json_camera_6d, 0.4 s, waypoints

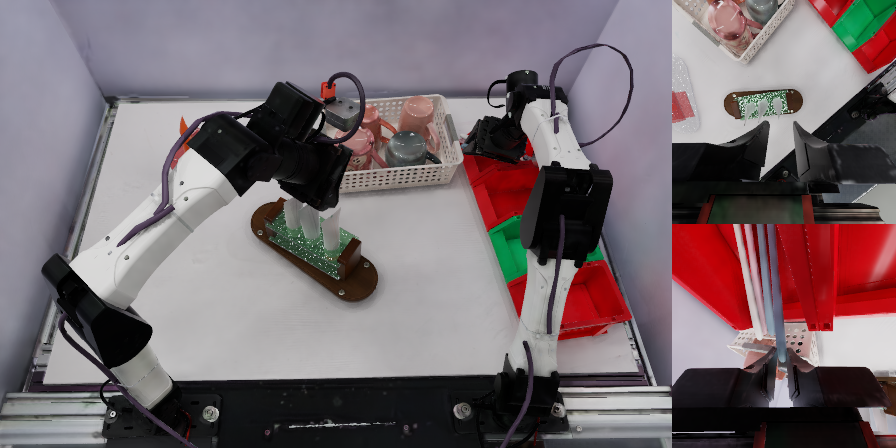R 293 -166 1097, -10 21 97, -25 94 -23, 12. L -19 -52 812, 48 3 87, 75 49 -44, 40. Camera 946, 0 -52 -86
{"right": {"position": [0.293, -0.166, 1.097], "rotation": [0.962, 0.269, 0.039, -0.253, 0.940, -0.227], "gripper": 0.012}, "left": {"position": [-0.019, -0.052, 0.812], "rotation": [0.444, -0.870, -0.214, 0.754, 0.491, -0.435], "gripper": 0.040}}

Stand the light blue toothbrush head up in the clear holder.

{"right": {"position": [0.266, -0.193, 1.014], "rotation": [0.974, 0.188, 0.124, -0.178, 0.980, -0.091], "gripper": 0.000}, "left": {"position": [-0.001, -0.060, 0.812], "rotation": [0.133, -0.991, 0.030, 0.831, 0.095, -0.548], "gripper": 0.041}}
